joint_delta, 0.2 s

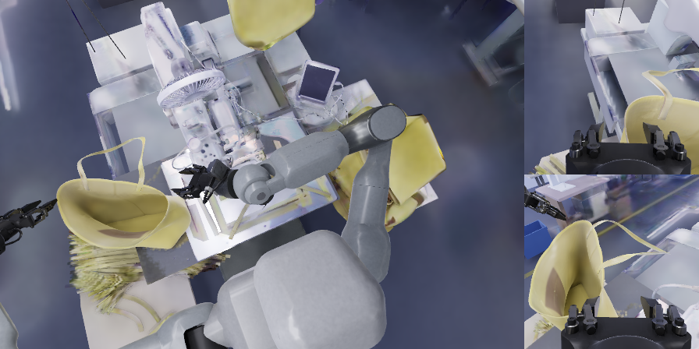R joints 44 58 -59 123 140 -19 47, 413 167 733, 45 67 -59, 73 -66 -18, 61. L joints 69 20 -33 -69 -75 41 57, 513 557 722, 56 -36 -75, -35 -92 18, 59. Camera 120 9 1594, 24 -10 -97, -39 -92 0

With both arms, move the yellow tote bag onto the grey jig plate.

R500548499475522521525499 L508533532499456496494499
